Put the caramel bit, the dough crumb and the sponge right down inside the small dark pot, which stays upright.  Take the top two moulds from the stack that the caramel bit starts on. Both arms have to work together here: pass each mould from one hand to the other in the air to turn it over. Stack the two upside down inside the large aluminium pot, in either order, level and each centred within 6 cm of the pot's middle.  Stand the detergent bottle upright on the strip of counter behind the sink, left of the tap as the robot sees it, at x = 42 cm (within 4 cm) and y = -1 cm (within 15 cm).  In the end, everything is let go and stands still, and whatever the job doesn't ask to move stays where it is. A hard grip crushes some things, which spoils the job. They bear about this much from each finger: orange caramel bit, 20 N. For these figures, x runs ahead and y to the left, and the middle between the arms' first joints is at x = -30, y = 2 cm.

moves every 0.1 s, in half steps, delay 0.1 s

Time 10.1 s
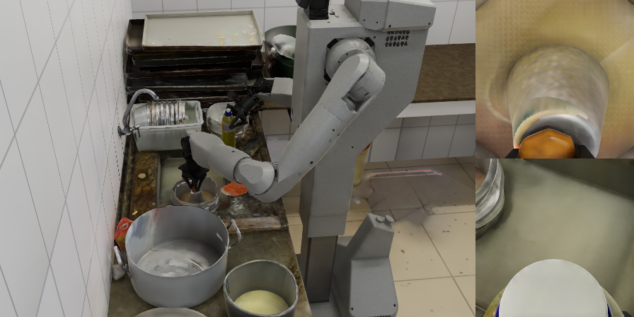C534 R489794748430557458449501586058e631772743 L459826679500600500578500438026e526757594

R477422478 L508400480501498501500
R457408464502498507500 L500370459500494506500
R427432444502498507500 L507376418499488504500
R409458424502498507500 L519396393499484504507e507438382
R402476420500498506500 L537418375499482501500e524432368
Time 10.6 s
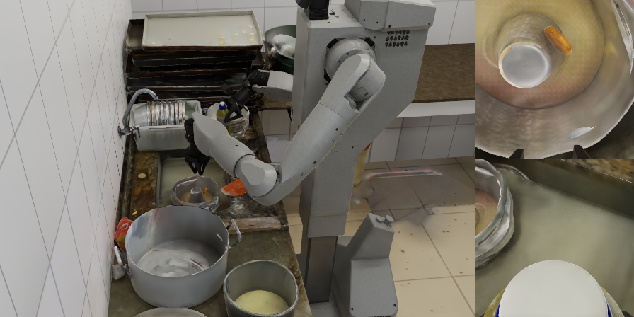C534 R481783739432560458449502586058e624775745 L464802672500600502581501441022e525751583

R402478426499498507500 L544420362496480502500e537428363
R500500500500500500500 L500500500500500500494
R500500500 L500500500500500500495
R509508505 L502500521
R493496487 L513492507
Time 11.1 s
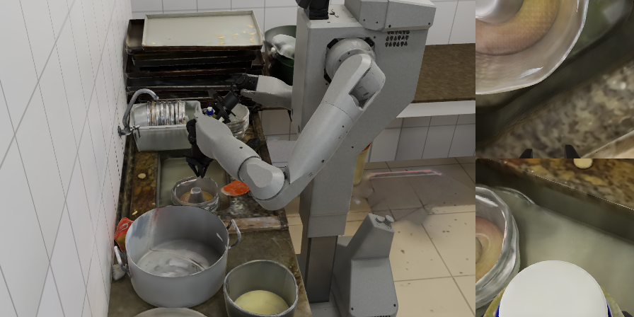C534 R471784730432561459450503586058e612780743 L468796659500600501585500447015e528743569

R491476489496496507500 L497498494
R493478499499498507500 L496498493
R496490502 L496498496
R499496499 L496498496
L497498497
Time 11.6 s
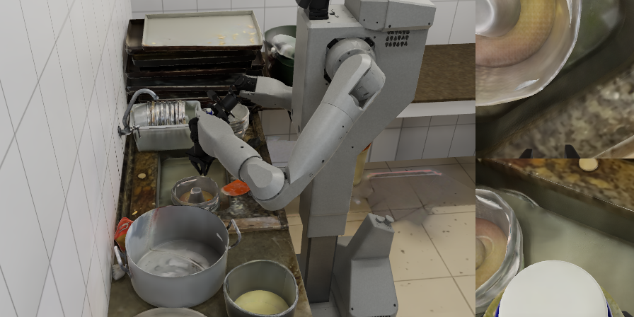C534 R470783729432560457448503586058e611780743 L469795660501600502584500446015e528744569

hold
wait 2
L500508506500510500526
L500516511500518500526
L499528524500532500514
L499534538503542500500e468482516
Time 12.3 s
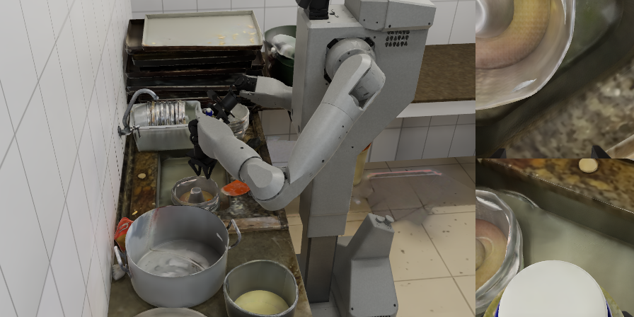C534 R470783729432560457448503585058e611780743 L469798660502600500580499439039e528744570

L498536548503550500500e460478525
L490530545501554501500
L484532548503554503500
L493538551501556501500
L501538545500550500500
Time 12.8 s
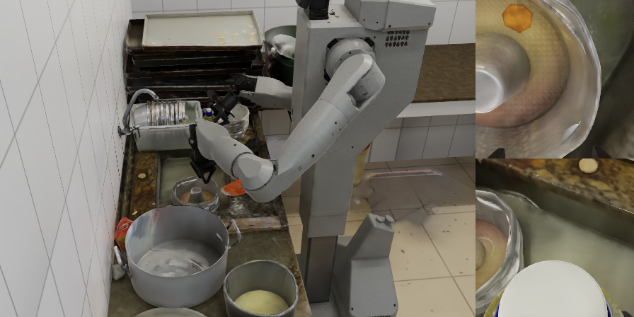C534 R470783729432559457448503585058e611780743 L469809669502600500544499410040e521742575

L500532544503544500500
L498522534503532500500
L495514526501522501500
L498516520501516501500
L498520517500512500500
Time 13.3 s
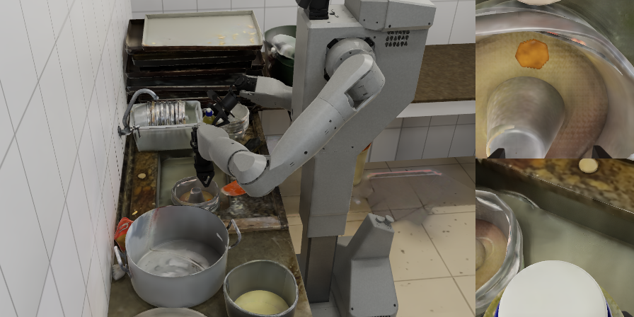C534 R470783729432559457448503585058e611780743 L469817675503600499515499401040e518742582

L500524511501508499500
L503524511
L503516508
L503512508
L504508510
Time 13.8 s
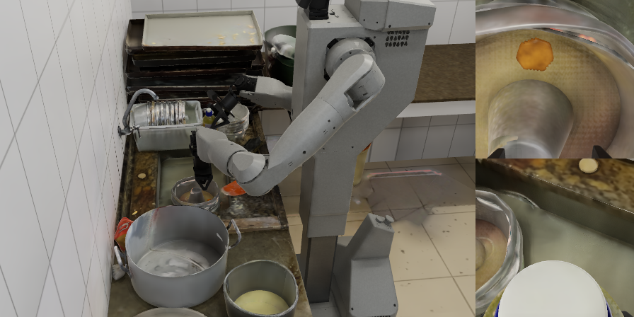C534 R470783729432559457448503585058e611780743 L468821676502600499511499401040e518743583

L504504510
L504502510
L503500511
L504500510
L503500508
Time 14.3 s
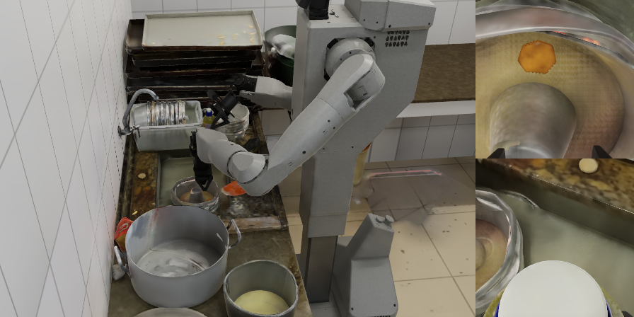C534 R470783729432559457448503585058e611780743 L468822676503600499511499401040e518743584

hold
hold
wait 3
L514516505
L527532512
L530546512
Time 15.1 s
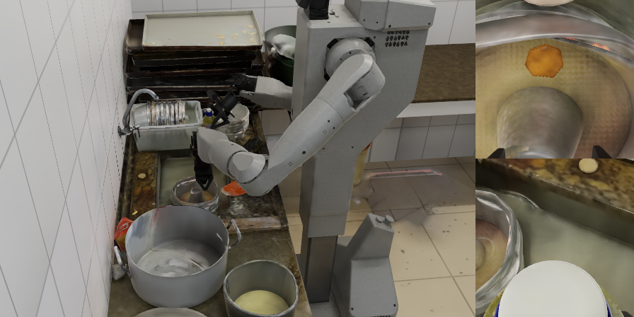C534 R470783729432559457448503585058e611780743 L469823678502600500510500401040e518744585

L526552511
L510546504e523532516
L501540501e523530514
L506536500
L504530501
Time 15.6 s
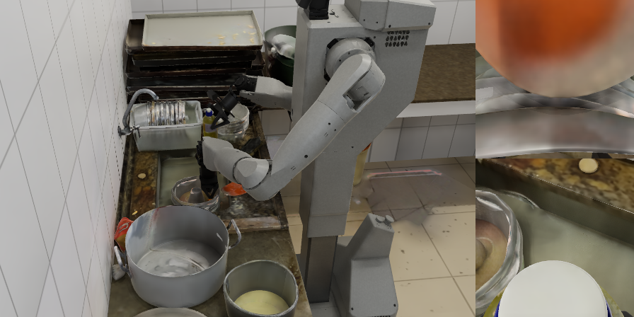C534 R470783729432559457448503585058e611780743 L473835679503600500511500401040e522751588

L500520500
L499514499
L501508499
L501504499e510510501
L501504499e508508500
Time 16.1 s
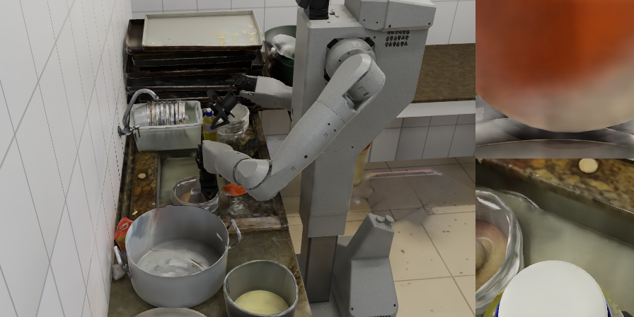C534 R470783729432559457448503585058e611780743 L473838679502600500510500401040e523752589

L508506497
hold
hold
L501502496
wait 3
L500504500500506497500
L499508499500510494500
L494508500501508493500
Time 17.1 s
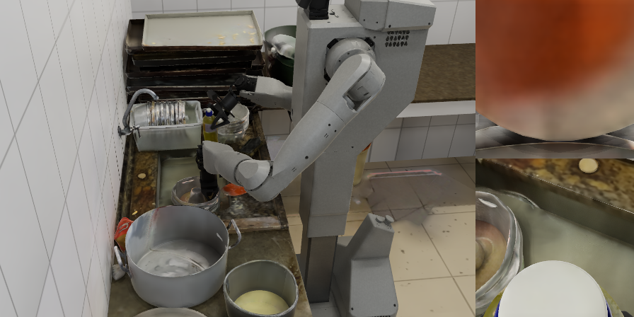C534 R470783729432559457448503585058e611780743 L473839679504600500508499400040e524753590

L493504502503506494500
L493506502
L494510503501504499500
L496510502
L497508503e509510508
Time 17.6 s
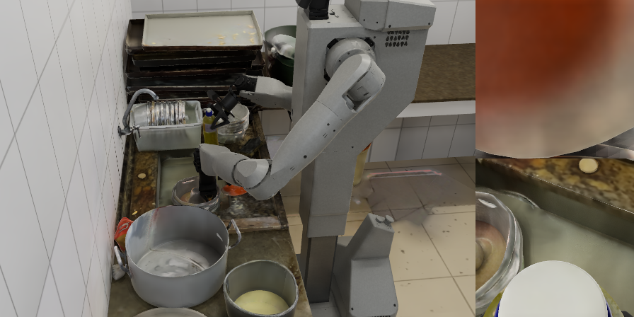C534 R470783729432559457448503585059e611780743 L473842679508600500503500400040e523753591

L497504503500500500495e509510505
L501506501500498500495
L499502501501500501494
L500502500500500500494
L500502500500500500494
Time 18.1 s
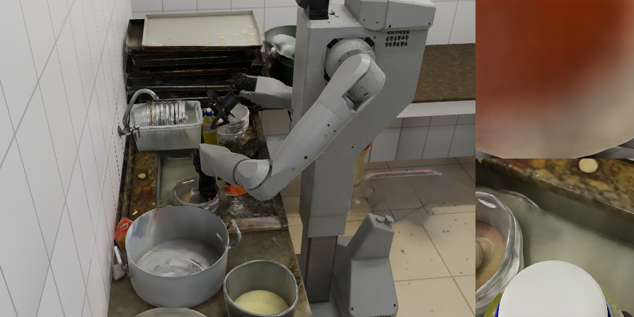C534 R470783729432559457448503585059e611780743 L473842680508600500502500400032e524754592

L499502499500498500494
L499502499500498500495
hold
hold
L499502499500500500507
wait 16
R480498483 L499472499
R458498466 L499440499
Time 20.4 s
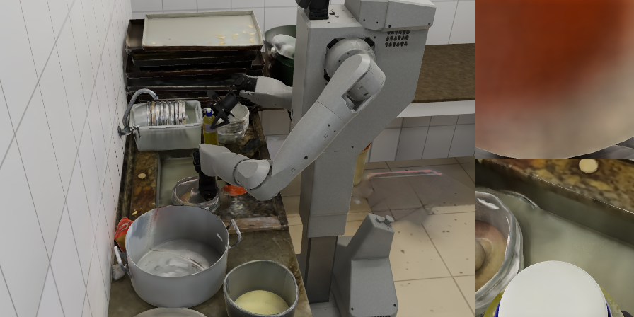C534 R469783728432560457448503586059e610781742 L473842679509600500502500400028e523753592

R439494450 L497394500
R432492449 L489362500
R430494452e427516455 L485350483502492507500
R431496451e427512449 L491356463500484506500
R431494445 L512390421499466504500
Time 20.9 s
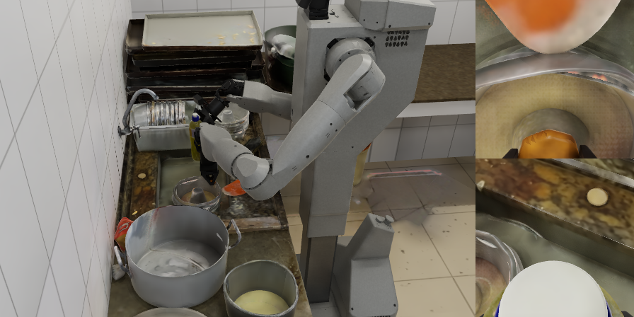C534 R455782717432560457448502585059e595784737 L475815678509600500506500400028e522747583

R434494442 L522418388497452506500
R432494449 L536438361496444504500e561452370
R431494451 L545442352494438503500e571444365
R431494448 L542430346496432504500e582434362
R432494444 L545422341497428506500e596426362
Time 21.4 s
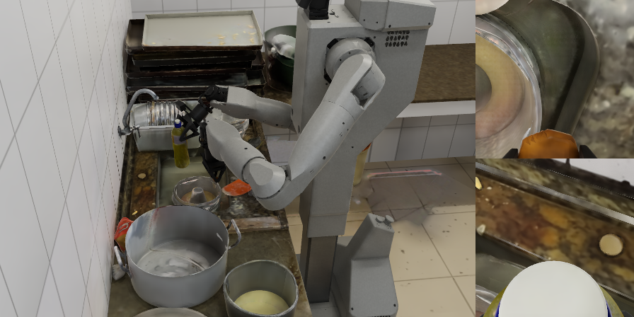C534 R439782703432560457448502585059e579785727 L482799656506600501541498409028e531738561

R432494444e434492451 L543416328496424507500e610416359
R432494446e434488451 L551414316496420507500e627406359
R432492444 L558420303496422507500e645396357
R432490441 L562422291496424507500e664384361
R432496441 L571434275494430506500e685372364
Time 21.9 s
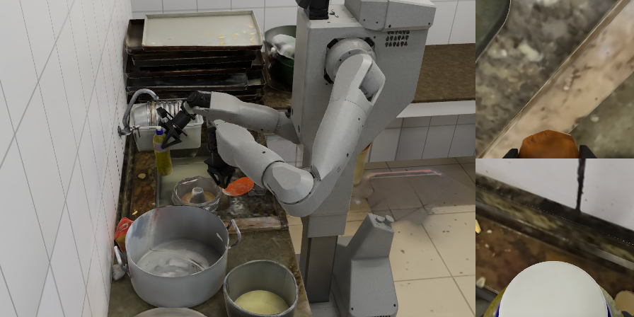C534 R423781690432560457448503585059e563783717 L488788632503600501572499430028e546727542

R432502444 L577442258494436506500e701358371
R442514448 L578452256494446506500e705352384
R468510467 L572460283496456504500e683366404
R472516471e476494499 L573466279496462504500e686360415
R481514485e483498512 L566472309494470503500e660374434
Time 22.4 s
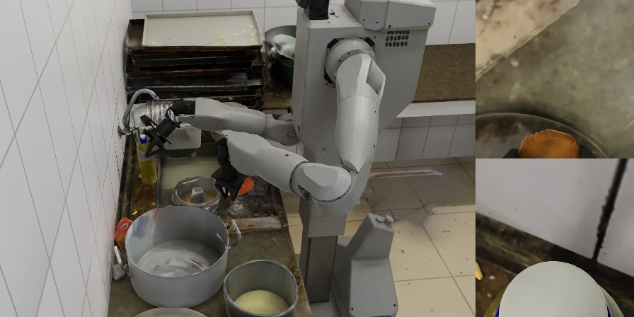C534 R410783679432559457448503586059e552779710 L495784608501600501585500448028e566714527

R481518485 L568482302494478503500e659370444
R487508496 L557484336496484502500e631388459
R484514490 L558490326497488503500e631384467
R490508493e490500513 L545492366497492503500e600410479
R490512490e490500516 L548496355499494501500e599408486
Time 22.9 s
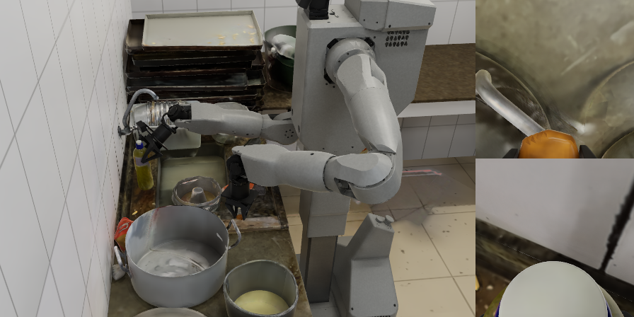C534 R407788676432560457448503586059e550778710 L504783582500600500590500456028e586698519

R488514489 L543496342e593408492
R487516496 L536494335497496503500e585410498
R490510496 L546504331e575412503
R494500494e493500516 L560516344e564420506
R496496496e493502521 L562516354497498494500e552430506
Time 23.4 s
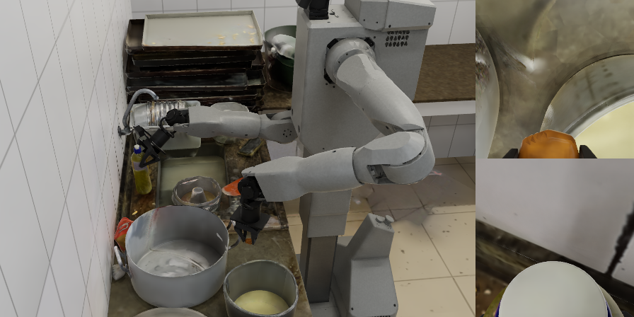C534 R405791674432560457448503586059e548778712 L511784553498600501590502457028e602682518

L540504397494496497500
R497500509 L510496452
R497500506 L502498480
L504498476
Re496502518 L504496476
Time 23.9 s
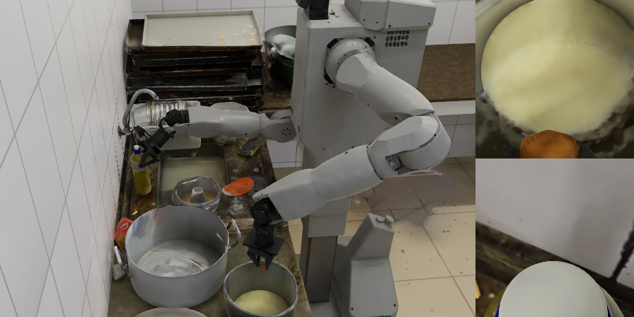C534 R405791673433559456447503585059e547778714 L519786533500600500591500458028e609673519

Re495502520 L502496483
L498496493
L496496499
R501500496 L496496502
R501498496 L496496502
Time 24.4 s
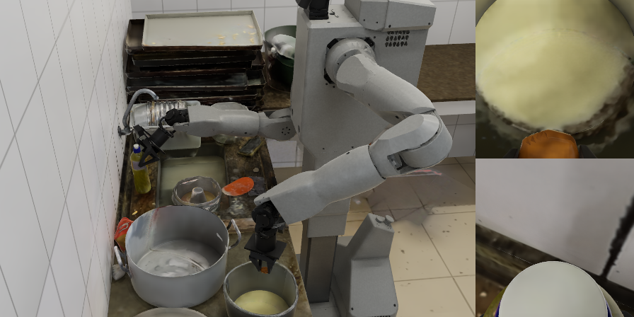C534 R405791674432560457448502586059e547778717 L519786530500600499591500458028e610672519

R501500496 L497496500
L497496500
hold
hold
hold
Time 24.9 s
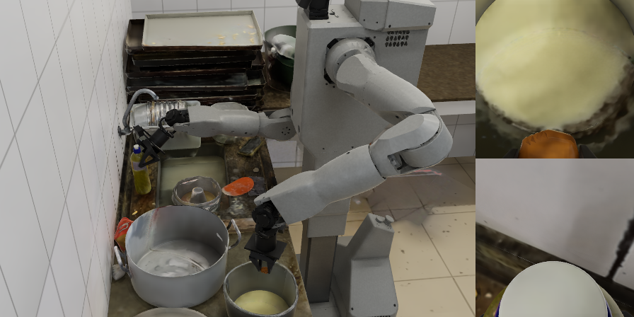C534 R405791673432560457448503585059e547778717 L520786530500600499591500458028e609673519

hold
R500506500 L500520486498500493500
R500514500501500501500 L498540470497500489500
R500520500502502504500 L493578458494498486500
R501524499 L495604462494500483500
R504524501e505504515 L497618480497500486500
R504516498e502504518 L499618499500500492500
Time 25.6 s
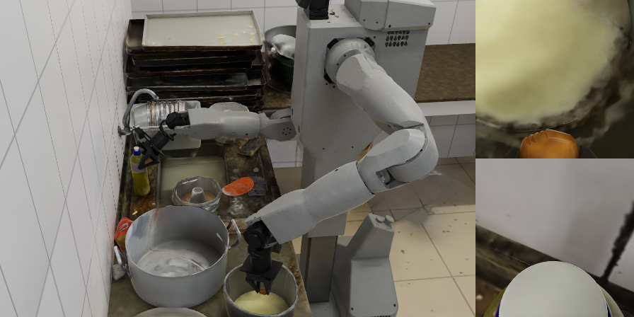C534 R404793674430558458449501586059e548779717 L519800519510599493591489460028e603682518

R503508500501498501531 L500592508
R500508506503500500531 L499568510
R503514506503500497519 L499548504
R507520507 L499540501
R509524508 L497532503
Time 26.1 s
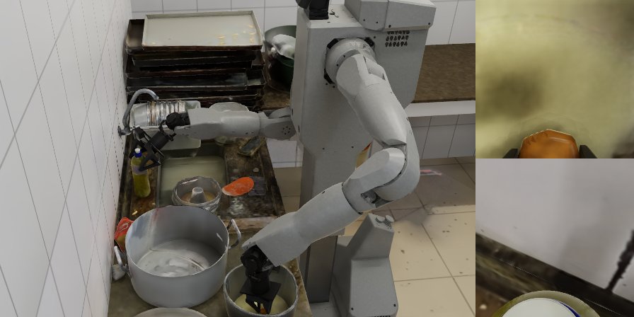C534 R404792672429556457448500585089e547779719 L519818519513599494590486459028e596695519

R506516506e500502517 L499530507
R504512501e499502518 L497524509501500499517
R502508504 L500518506501500499517
L500510506500500500511
L502506504
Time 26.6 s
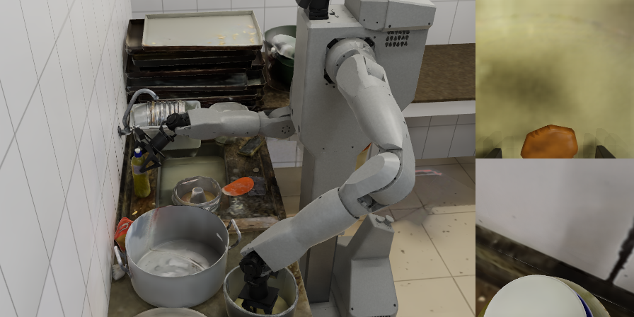C534 R404793673430557457448500585089e547779721 L518823519512599494590486459043e594698519

L502506504
L502504504
L502504504
L500504503
L500504503
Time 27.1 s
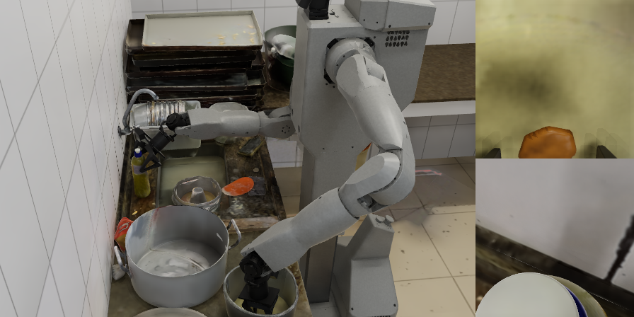C534 R404793673430557458448500585089e547779721 L519823519513599494590486459043e594698519

L499502504
hold
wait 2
R521484512 L500470500
R543466524 L500440500
R565448540 L501396496
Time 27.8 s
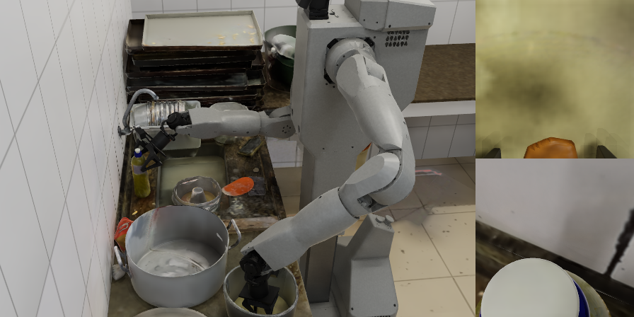C534 R407792674430558458448500586089e549780723 L520822522514599494590485458043e595696519

R575446546 L494362483
R575448558500498500500 L493348482
R572454566501496499500 L497352489
R568466582503492497500 L498378531501504501500
R566474593506486497500 L494398569504508501500
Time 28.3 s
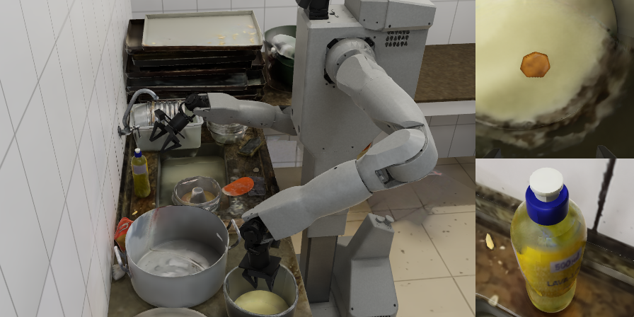C534 R425779686432558455445501584089e561783735 L519790521513599494590485459043e603681518

R560486608508482497500 L491444611507510501500
R556494612508482494500e532482620 L489480633507512501500
R558496613510478493500 L490498643508514500500
R556498615510480496500 L486502647510516501500
R559496609510476496500 L488500643508514500500
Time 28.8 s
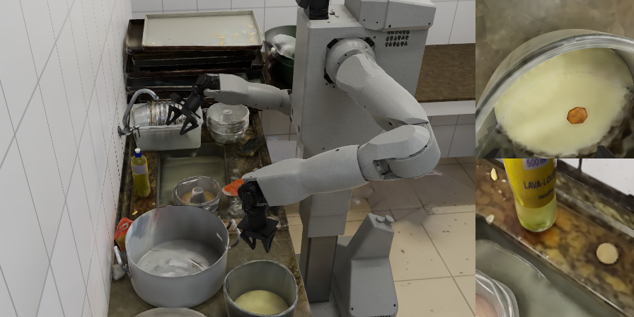C534 R439776711443563448433501574089e569779763 L517780550513599498586488450043e603680518

R562496615510476493500 L485496640507514501500
R556498612510478493500e539448612 L482496643509514503500
R552496602508480494500e539448595 L485498646509514503500
R536500573508488497500 L485498646507516501500
R529504542506490497500 L486496647510516501500e430610527
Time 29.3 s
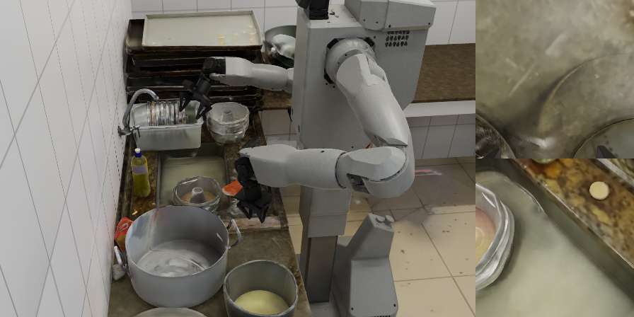C534 R451774736455569443421500562089e577769788 L515781584513599501580490441043e590696519

R525502523500490497500 L485498649510514501500e427620538
R516500527501494499500 L497508663508512500500e416632553
R509498522 L506520685510514496500e400642567
R509498514501496499500 L499514707513516498500e383646585
R506500506 L495514714510514501500e371642601
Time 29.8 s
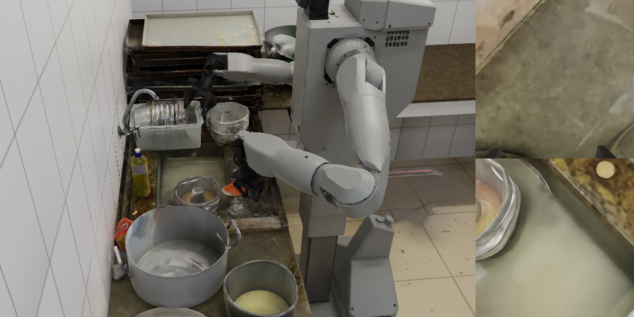C534 R455774741460570441418500557089e580764795 L512782610512599505575494435043e576716526

R502500504 L495514722510514501500e360636615
L495518734509514503500e349630632
L497522746509514503500e341624649
L499528756507512501500e333614666
L502532767506512503500e327604684
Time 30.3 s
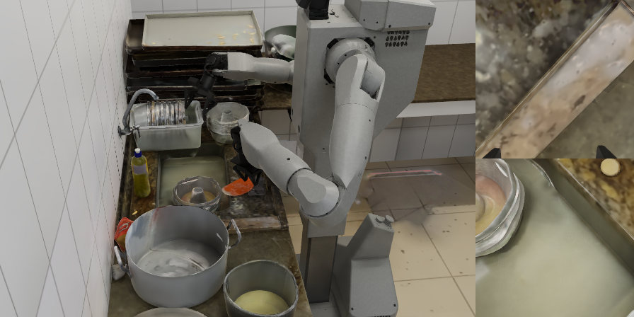C534 R456774742461571441417501556089e580764795 L512786637513599508572496431043e559734539

L505534779506512503500e325594701
L506538788506512503500e322584718
L510540800506514503500e326574734
L511544810504514504500e329566751
L514556807504512504500e346560757
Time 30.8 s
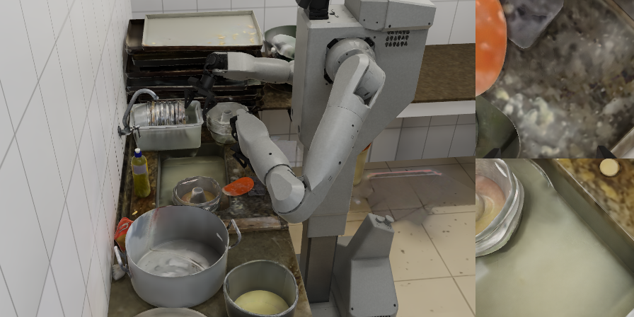C534 R456774742461571441417501556089e580764796 L512791665514598510570497429043e542745558

L517570807504512504500e363556762
L520586774503512506500e391552739
L524600741502510504500e419550715
L526600699502510504500e443544681
L523596658500508506500e465538644
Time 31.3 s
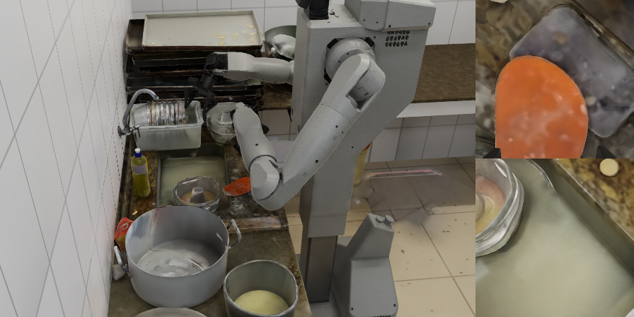C534 R456774742461571441417501556089e580764796 L513801693514598512568499426043e529752580

L521580614500506503500e481530607
L516560570e496524568
L509528528
L501512499
L490508493
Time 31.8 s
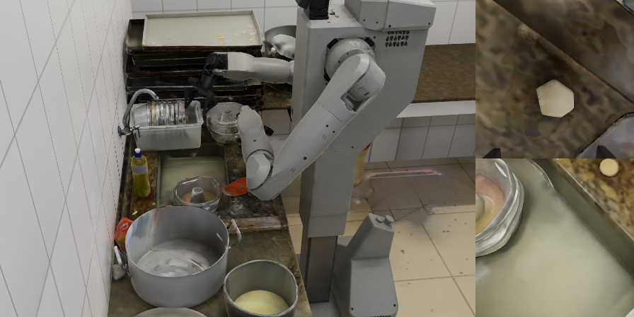C534 R456774742461571441417501556089e580764796 L518814711514598512565500424043e526758598

L493504493
L496500496
L496500496
L496500496
L494500494
L496500496
hold
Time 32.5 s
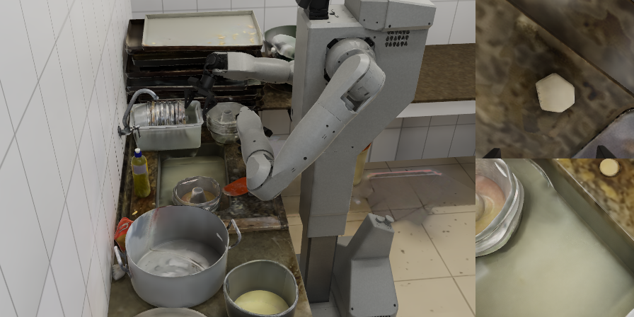C534 R456774742461571441417501556089e580764796 L517815711514598511565499424043e527758598

hold
hold
L506520503
L513540507500500503500
L514546508
L526544508
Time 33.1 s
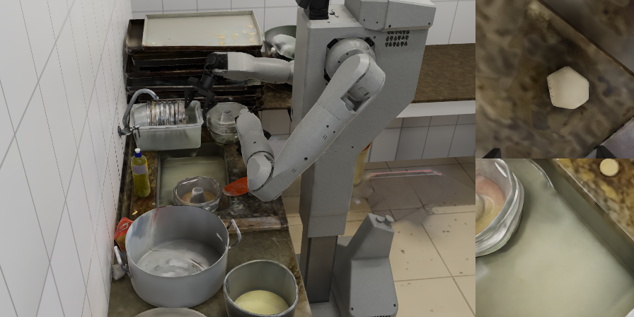C534 R456774742461571441417501556089e580764796 L515819711511599512566502425043e528759598

L519532512e529526516
L512526511e530526515
L512524508
L510522504
L504516504
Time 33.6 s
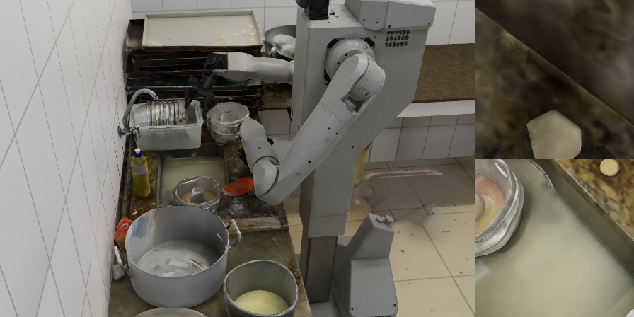C534 R456774742461571441417501556089e580764796 L518827711512599511566501425043e533764600

L504512504
L506506506500500500471
L506506506500500500471e513510507
L507504504499500499483e513510507
L513506498498500496494
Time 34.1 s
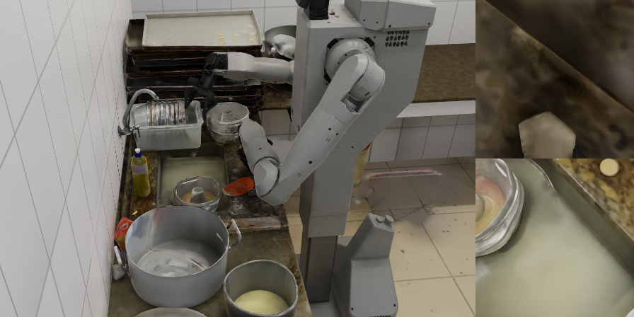C534 R456774742461571441417501556089e580764796 L517828712510599512566502425021e534765600

L511506500498502496494
L511506500498502496494
L511504500500500497504
L511506500
L511506500
L510504501
L510504501
L511504500
L511504500
L510504501
L506474497
L503442491
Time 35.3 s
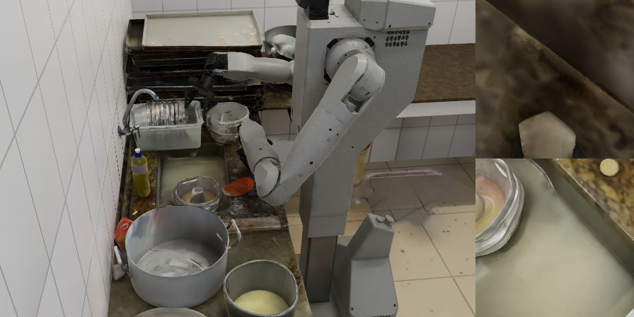C534 R456774742461571441417501556089e580764796 L517828712511599512566501425021e534765599

L492406462499498501500
L473388433499494504500
L468410392497488506500
L477442365496486507500
L491460347493484504500e525442361
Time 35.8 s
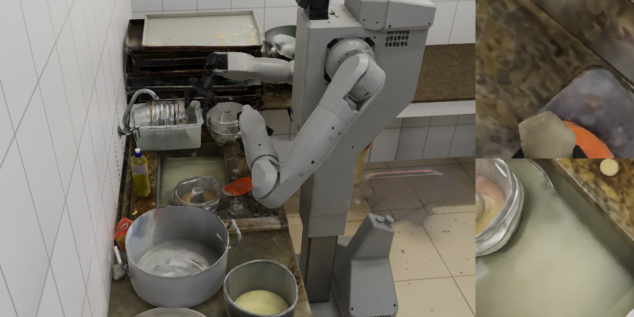C534 R456774742461571441417501556089e580764796 L516807699511599512568501427021e532757587

L499458336492484503500e538434353
L491446330494482506500e548422349
L486442321493480507500e564414343
L487438308493480507500e581404340
L493436294493478507500e601390334
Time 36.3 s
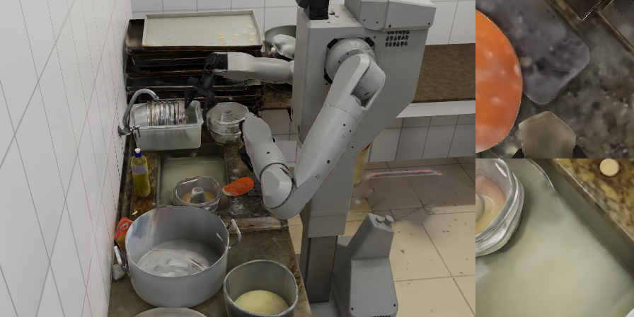C534 R456774742461571441417501556089e580763796 L517801671509599508575499434021e539747562

R523506497508498497500 L492434280493478507500e621376330
R545512490515496493500 L492430265492476509500e638362330
R577522486527490487500 L496430250492476509500e659344331
R594530482534486482500 L498428233490476507500e679328336
R606530482538486481500 L501432233490476507500e686322349
